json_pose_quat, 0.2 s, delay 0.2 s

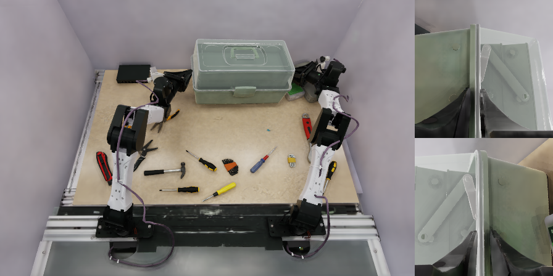R 652 -363 116, 72 68 -13, -3 -16 -99, 14. L 617 86 150, 94 -35 -5, 4 -4 100, 13. Camera -161 15 972, 48 -1 -88, -1 -100 0
{"right": {"position": [0.652, -0.363, 0.116], "rotation": [0.591, -0.705, 0.264, -0.288], "gripper": 0.014}, "left": {"position": [0.617, 0.086, 0.150], "rotation": [0.561, 0.600, 0.406, 0.399], "gripper": 0.013}}

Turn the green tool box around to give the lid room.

{"right": {"position": [0.651, -0.358, 0.148], "rotation": [0.598, -0.700, 0.260, -0.291], "gripper": 0.000}, "left": {"position": [0.617, 0.092, 0.162], "rotation": [0.581, 0.578, 0.410, 0.401], "gripper": 0.001}}
